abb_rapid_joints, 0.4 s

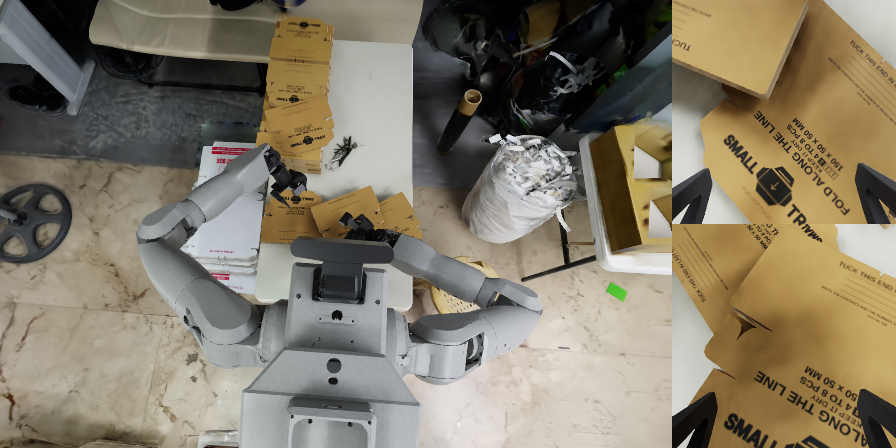R joints -23 -52 68 120 -47 -40 -10, 389 -23 131, 36 54 -77, 84 -55 1, 89. L joints 50 48 -76 -82 5 -14 76, 513 181 119, -34 -41 -85, -76 65 -1, 89. Camera -5 6 1470, 30 1 -95, 8 -100 1
T_ROB_R: MoveAbsJ [-23.5,-51.5,68.4,119.8,-47.1,-40.0,-10.1], vmax, fine, tool0;
T_ROB_R: g_MoveTo 88.6;
T_ROB_L: MoveAbsJ [50.4,47.9,-75.8,-82.4,4.9,-14.5,75.7], vmax, fine, tool0;
T_ROB_L: g_MoveTo 89.5;

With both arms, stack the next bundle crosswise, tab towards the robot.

T_ROB_R: MoveAbsJ [-28.5,-59.2,71.7,119.3,-44.4,-36.7,-0.2], vmax, fine, tool0;
T_ROB_R: g_MoveTo 90.0;
T_ROB_L: MoveAbsJ [49.4,47.1,-75.5,-84.9,5.3,-8.8,73.3], vmax, fine, tool0;
T_ROB_L: g_MoveTo 89.9;
